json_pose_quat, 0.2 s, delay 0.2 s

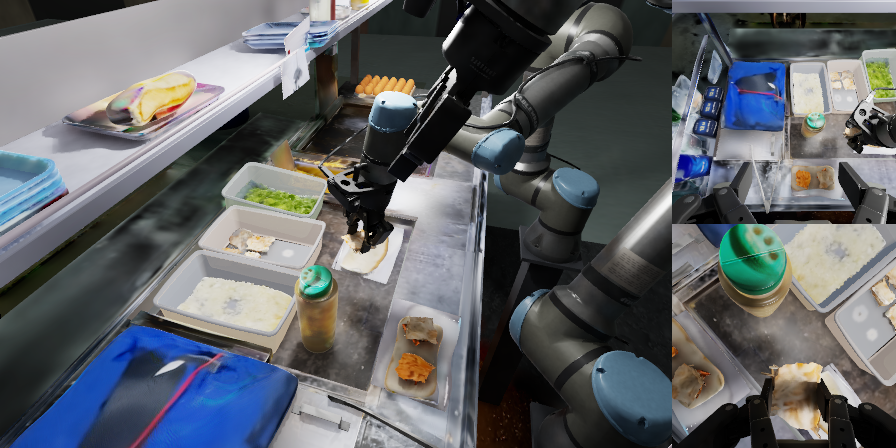R 482 93 185, 18 2 -98, 78 -61 14, 48. L 375 332 526, 49 -1 -87, 0 -100 2, 88. Camera 321 747 740, 25 -76 -60, -95 -31 0
{"right": {"position": [0.482, 0.093, 0.185], "rotation": [0.034, 0.892, 0.442, 0.087], "gripper": 0.048}, "left": {"position": [0.375, 0.332, 0.526], "rotation": [0.008, 0.968, 0.005, 0.250], "gripper": 0.088}}

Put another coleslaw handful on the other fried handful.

{"right": {"position": [0.433, 0.163, 0.148], "rotation": [0.013, 0.954, 0.293, 0.068], "gripper": 0.030}}
